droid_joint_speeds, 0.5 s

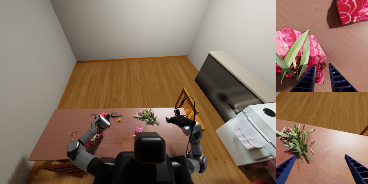R joints -18 -46 -27 -131 -60 91 -81, 438 -312 224, 76 23 -60, 27 -96 -4, 103. L joints -40 67 -33 -104 55 96 11, 384 383 36, 14 30 -94, 66 -74 -14, 29. Camera -91 50 1168, 67 -4 -74, -4 -100 2

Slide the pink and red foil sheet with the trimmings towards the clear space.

[0.00, 0.00, 0.00, 0.00, 0.00, 0.00, 0.00, 0.00, -0.06, 0.00, -0.12, 0.03, -0.01, -0.07, -0.02, 0.73]
